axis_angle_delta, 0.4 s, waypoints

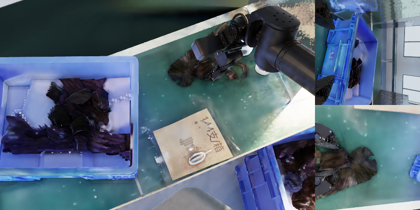R 532 -310 14, 11 31 -94, 99 2 13, 43. L 259 232 190, 95 -12 -29, -12 -99 3, 92. Camera 134 2 1101, 30 -12 -95, -38 -93 0

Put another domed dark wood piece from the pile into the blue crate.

right position: -0.2 0.7 3.6; rotation: 0.49 0.00 -0.87 2.6; gripper: 3.0
